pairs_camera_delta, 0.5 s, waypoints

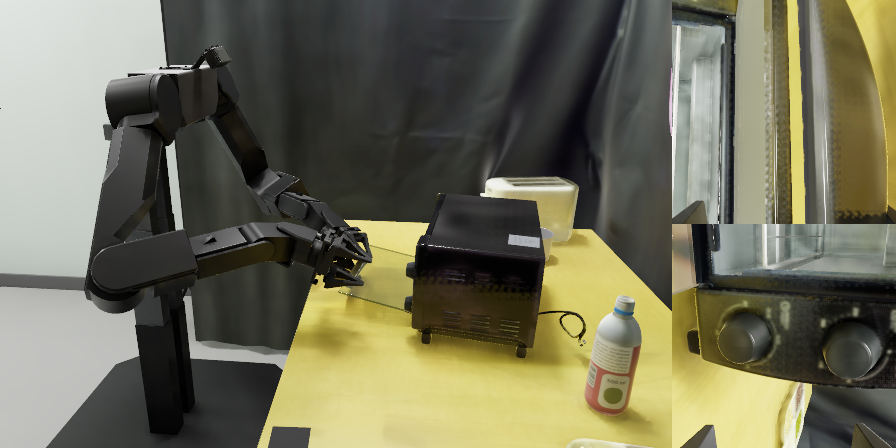R 52 93 1090, 94 33 -5, 29 -87 -39, 51. L 63 100 1310, 56 58 -60, -38 82 44, 61. Camera 589, 0 -94 -34

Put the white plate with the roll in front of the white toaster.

R: position x=+94 y=-52 z=+104 rotation rx=+1.4 ry=-1.7 rz=+12.3 grip=-18 | L: position x=-30 y=-17 z=+42 rotation rx=-1.0 ry=-0.5 rz=+0.3 grip=-12
